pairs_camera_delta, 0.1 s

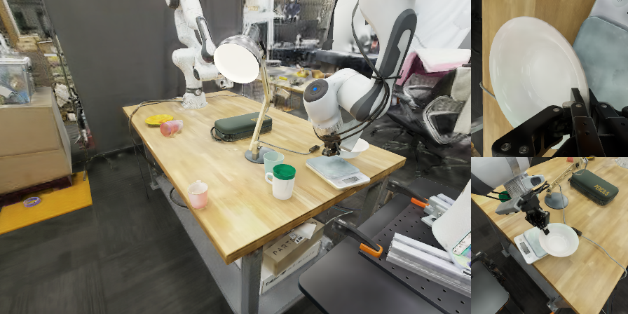R 389 -22 885, 50 47 73, -55 82 -15, 7. Camera 508, -2 -87 -49

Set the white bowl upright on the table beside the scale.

position x=+34 y=-5 z=+7 rotation rx=+0.0 ry=-8.2 rz=-2.2 grip=-7
